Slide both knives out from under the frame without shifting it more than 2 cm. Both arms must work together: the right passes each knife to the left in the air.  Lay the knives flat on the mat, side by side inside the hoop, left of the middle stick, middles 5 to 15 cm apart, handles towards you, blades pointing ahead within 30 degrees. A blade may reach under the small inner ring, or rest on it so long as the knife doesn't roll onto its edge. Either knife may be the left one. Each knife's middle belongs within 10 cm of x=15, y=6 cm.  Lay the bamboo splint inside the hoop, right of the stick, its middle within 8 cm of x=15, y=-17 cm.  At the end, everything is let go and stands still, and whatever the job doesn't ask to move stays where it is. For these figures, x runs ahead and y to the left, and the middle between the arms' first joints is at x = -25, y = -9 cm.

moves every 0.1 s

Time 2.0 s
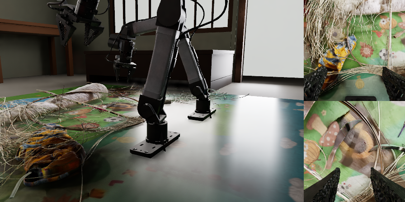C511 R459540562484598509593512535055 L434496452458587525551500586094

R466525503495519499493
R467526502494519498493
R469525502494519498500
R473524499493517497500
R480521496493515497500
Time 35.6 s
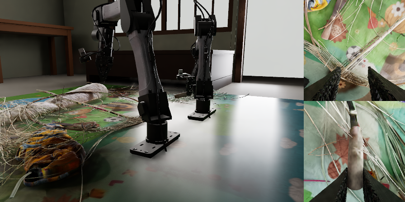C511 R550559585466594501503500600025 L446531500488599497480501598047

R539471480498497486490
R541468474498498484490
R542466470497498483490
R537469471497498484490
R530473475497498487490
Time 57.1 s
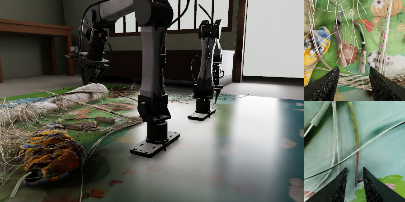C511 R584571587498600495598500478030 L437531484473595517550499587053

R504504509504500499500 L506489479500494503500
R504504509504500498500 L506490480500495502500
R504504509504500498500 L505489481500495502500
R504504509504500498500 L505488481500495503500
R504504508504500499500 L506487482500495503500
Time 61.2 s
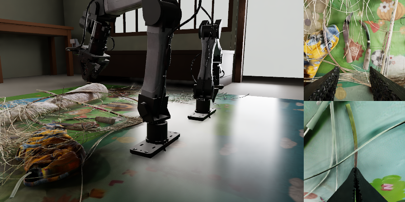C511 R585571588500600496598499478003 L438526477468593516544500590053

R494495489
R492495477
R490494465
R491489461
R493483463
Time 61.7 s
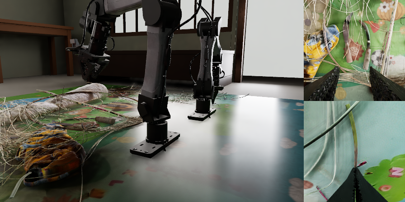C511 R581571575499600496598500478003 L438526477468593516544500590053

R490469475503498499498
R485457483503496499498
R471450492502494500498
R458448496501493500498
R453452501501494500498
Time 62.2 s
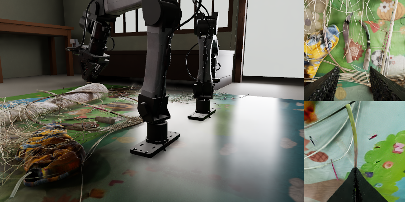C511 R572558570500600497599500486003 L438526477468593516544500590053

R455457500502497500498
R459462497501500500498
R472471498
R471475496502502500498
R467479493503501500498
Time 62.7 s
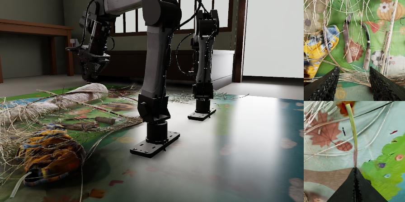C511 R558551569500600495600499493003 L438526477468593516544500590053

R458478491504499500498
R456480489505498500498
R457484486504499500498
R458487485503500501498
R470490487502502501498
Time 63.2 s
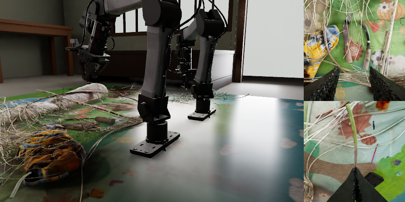C511 R541548565502600497600499504003 L438526477468593516544500590053

R471491487502502501498
R467491485502501501498
R459491482503498501498
R469491486
R470491488502502502498
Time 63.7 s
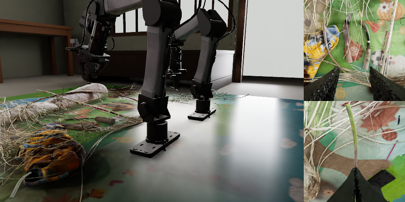C511 R528548559502600497599498512003 L438526477468593516544500590053

R466491489502502502498
R457491487502499502498
R465490492502500502498
R464490494503501503498
R461489493503500503498
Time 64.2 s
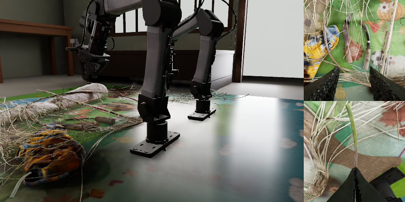C511 R516548553504600496598497517003 L438526477468593516544500590053

R452489491503498504498
R461490494503499504498
R461490494503500504498
R457490493503500505498
R448490490503497505498
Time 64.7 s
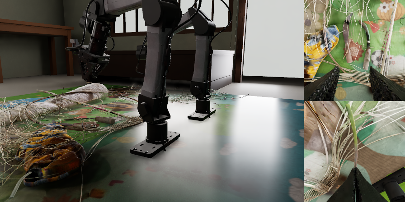C511 R503548548506600497597495525003 L438526477468593516544500590053

R458491493503499505498
R458491493503499505498
R456491492503499505498
R448492489503497505498
R459493491502499505498
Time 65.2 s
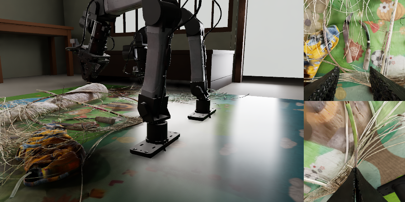C511 R488548543506600498595495532003 L438526477468593516544500590053

R461497491502500505498
R460501490502501505498
R451504486502500505498
R460502489502501505498
R461506490502502506498
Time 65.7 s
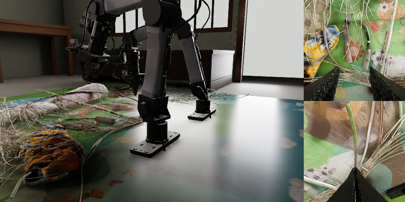C511 R477553539507600498593494535003 L438526477468593516544500590053

R460509490502503506498
R454514488502503506498
R456520487502502506498
R464519491501503507498
R470516494501503507498
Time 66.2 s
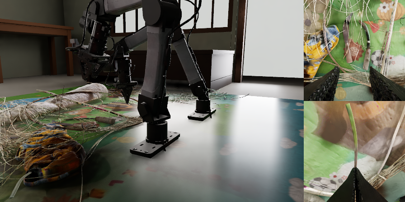C511 R468562535507600498593494535003 L438526477468593516544500590053

R473510496501503507498
R478510496501503506498
R482509496501502506498
R485508497501502505498
R489509497501502504498
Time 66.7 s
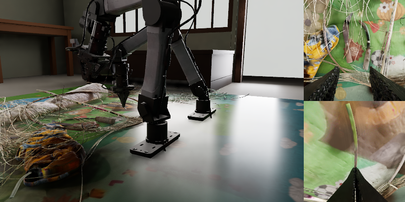C511 R464566535504600499594497534003 L438526477468593516544500590053

R492511496500501503498
R493511496
R492510496
R492509496
R492507496
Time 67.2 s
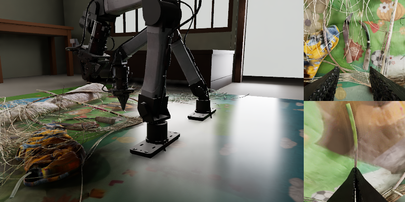C511 R464570535503600499594497534003 L438526477468593516544500590053

R493504495
R493503496
R494502495
R494502495
R495502495
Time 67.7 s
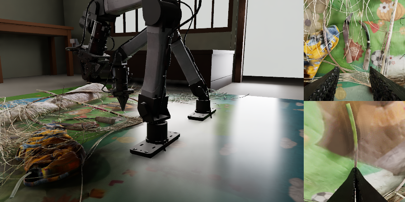C511 R463570535502600500594498534003 L438526477468593516544500590053

R495501496
R497501497
R498500499
hold
hold
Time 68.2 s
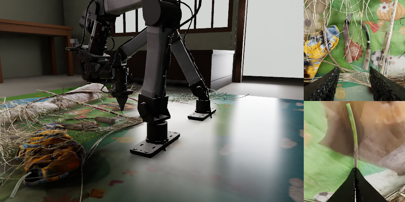C511 R462571534501600499594499533003 L438526477468593516544500590053

hold
R499500500500500500517
R499499500500500500517
R499499500500500500512
hold
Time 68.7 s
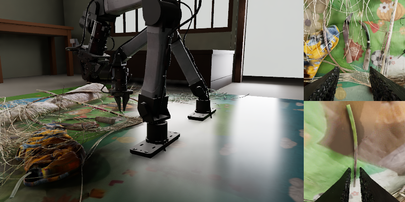C511 R462571534502600499594499533018 L438526477468593516544500590053

hold
hold
R499497501500500500510
R499495500500500500510
R499485500500500500507
R500474500
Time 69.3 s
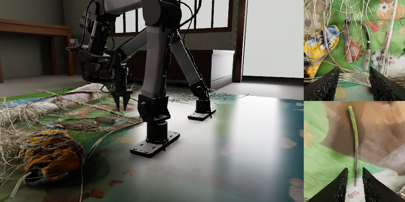C511 R461570534501600499594499533028 L438526477468593516544500590053

R504459500502498501509
R510448500504496501509
R518440499509491504513
R522432501513486507509
R527432504518482509513
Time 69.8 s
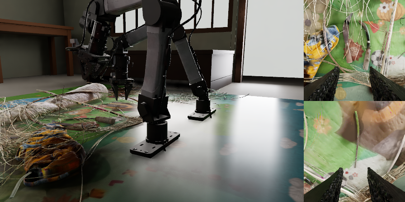C511 R462554532495600504592503539046 L438526477468593516544500590053

R534440506520481508509
R538451508521481505508
R535455509521481505500
R528463510518484504500
R523470511515488503500
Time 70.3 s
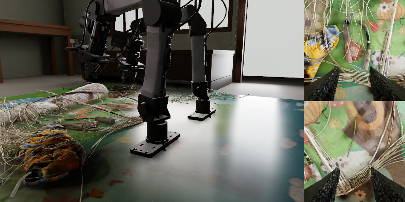C511 R471537531481596519581505558056 L438526477468593516544500590053

R517482511512492500500
R513490510509495499500
R511494508507497499500
R510494508506498499500
R510493508506498499500
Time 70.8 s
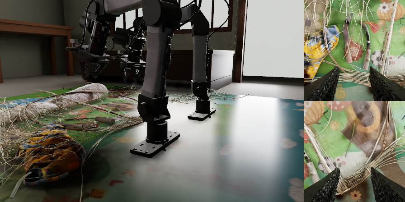C511 R472535532480596522579502561056 L438526477468593516544500590053

R510493508506498500500
R509493506505498500500
R506494504503499501500
R502496503
hold
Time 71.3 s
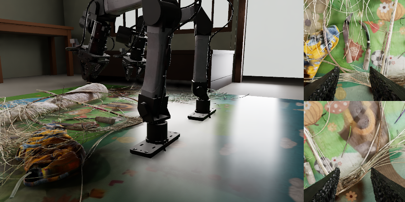C511 R475533533480594526578499563056 L438526477468593516544500590053

hold
hold
hold
hold
hold
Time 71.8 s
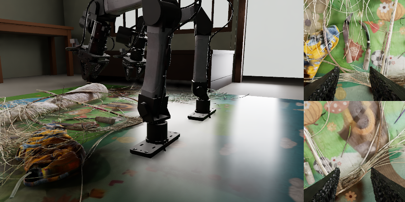C511 R475533533480594526577499563056 L438526477468593516544500590053

hold
hold
hold
hold
hold
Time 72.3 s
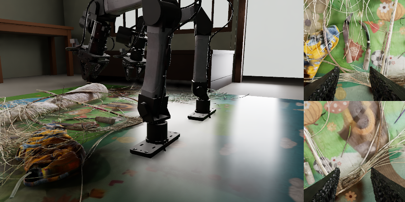C511 R475533533480594526577499563056 L438526477468593516544500590053

hold
hold
hold
hold
hold
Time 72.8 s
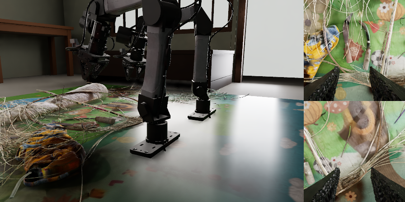C511 R475533533480594526577499563056 L438526477468593516544500590053

done
